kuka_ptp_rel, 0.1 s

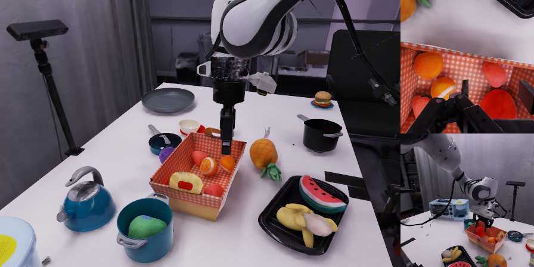R joints -5 31 -3 -107 17 132 -29, 613 -50 149, -6 19 -98, -16 97 20, 64. Camera 503 503 511, 27 -82 -50, -95 -31 0

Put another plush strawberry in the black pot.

PTP_REL {A1 0.16, A2 1.43, A3 0.50, A4 1.30, A5 0.07, A6 0.20, A7 -0.83}
